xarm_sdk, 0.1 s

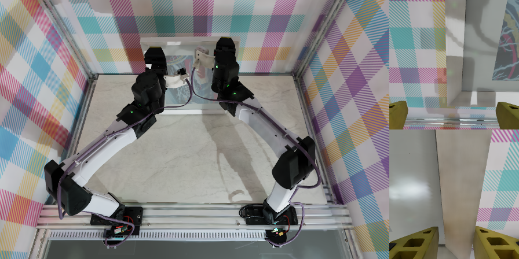R 491 -113 428, 99 -15 2, -2 1 100, 27. L 416 110 433, 100 0 3, 3 1 -100, 78. Camera -144 -10 951, 50 1 -87, 0 -100 -1
right.set_servo_cartesian([491.4, -113.1, 428.5, 88.9, 0.2, 81.6])
right.set_gripper_position(251)
left.set_servo_cartesian([415.6, 109.5, 432.8, -88.5, 0.6, -90.1])
left.set_gripper_position(716)

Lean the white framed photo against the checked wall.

right.set_servo_cartesian([492.2, -112.3, 425.7, 89.7, 0.8, 82.4])
right.set_gripper_position(0)
left.set_servo_cartesian([438.7, 115.2, 431.5, -88.9, 1.1, -89.7])
left.set_gripper_position(709)
